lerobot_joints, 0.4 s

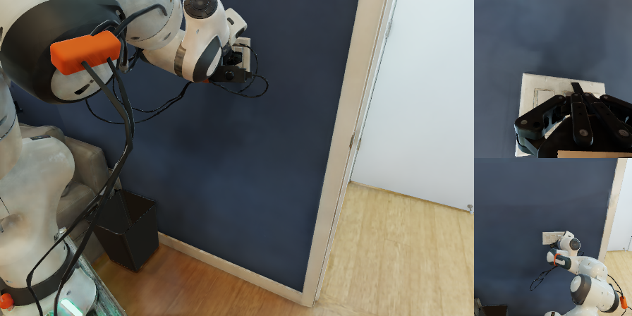R joints 96 -35 -85 -132 -20 174 -22, 656 137 369, 64 49 -59, -62 79 0, 0. Camera 21 -540 636, 59 58 -55, 70 -72 -1
{"j1.pos": 95.7, "j2.pos": -34.8, "j3.pos": -85.4, "j4.pos": -131.5, "j5.pos": -20.2, "j6.pos": 174.3, "j7.pos": -22.4, "grip.pos": 0}

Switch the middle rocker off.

{"j1.pos": 98.8, "j2.pos": -33.5, "j3.pos": -87.9, "j4.pos": -131.1, "j5.pos": -19.4, "j6.pos": 177.4, "j7.pos": -21.7, "grip.pos": 0}
